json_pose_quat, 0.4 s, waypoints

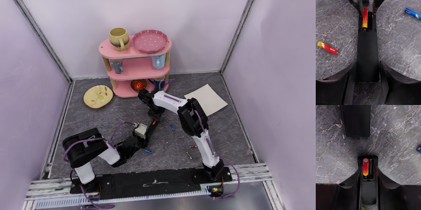R 342 -44 35, 23 -20 -95, -58 -81 3, 18. L 244 22 25, 78 -53 -32, -56 -83 0, 38. Camera -176 -25 925, 57 -3 -82, -7 -100 -1
{"right": {"position": [0.342, -0.044, 0.035], "rotation": [0.060, 0.942, -0.299, 0.139], "gripper": 0.018}, "left": {"position": [0.244, 0.022, 0.025], "rotation": [0.171, 0.779, -0.237, 0.555], "gripper": 0.038}}

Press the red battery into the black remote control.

{"right": {"position": [0.346, -0.043, 0.122], "rotation": [0.051, 0.972, -0.200, 0.113]}, "left": {"position": [0.243, 0.023, 0.023], "rotation": [0.167, 0.784, -0.243, 0.547], "gripper": 0.000}}
